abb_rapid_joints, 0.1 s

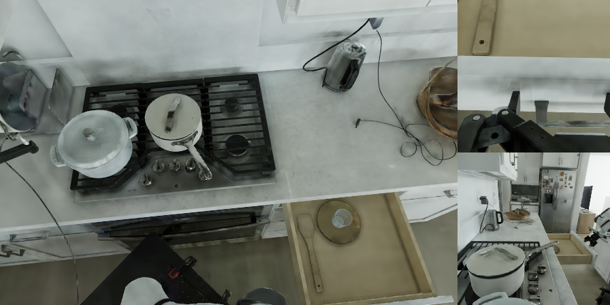R joints -47 56 -21 -74 58 101 46, 466 -516 -121, 47 49 -73, 72 -70 -1, 88. Camera 195 -135 1050, 35 29 -89, 64 -77 0
MoveAbsJ [-46.9,55.6,-20.6,-74.4,58.2,101.2,46.0], vmax, fine, tool0;
g_MoveTo 87.6;

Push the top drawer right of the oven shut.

MoveAbsJ [-42.0,51.6,-18.8,-81.1,60.9,105.1,46.7], vmax, fine, tool0;
g_MoveTo 87.4;
